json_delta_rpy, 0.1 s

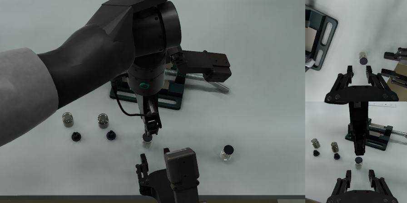R 444 -30 48, 90 23 -37, 25 -97 0, 37. L 506 -15 71, 1 -4 -100, -97 -25 0, 29. Camera 155 8 735, 51 -4 -86, -1 -100 4

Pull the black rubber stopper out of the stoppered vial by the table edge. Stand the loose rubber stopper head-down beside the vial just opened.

{"right": {"position": {"x": 0.3, "y": 0.8, "z": 0.5}, "grip": 0.52}, "left": {"position": {"x": -0.8, "y": -0.4, "z": -0.6}, "grip": 0.41}}
